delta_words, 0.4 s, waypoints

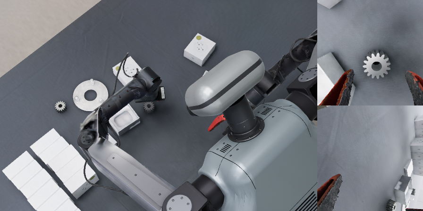R 209 1289 511, -63 60 -48, -63 -77 -14, 91. L -35 1322 646, -2 98 18, 100 0 10, 57. Camera 1390, 0 90 43, 100 0 0

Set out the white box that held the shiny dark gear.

R right 1 up 73 away 38 tipaway 2 cw 3 tipright 6 open 1 L near 2 tipaway 0 close 1
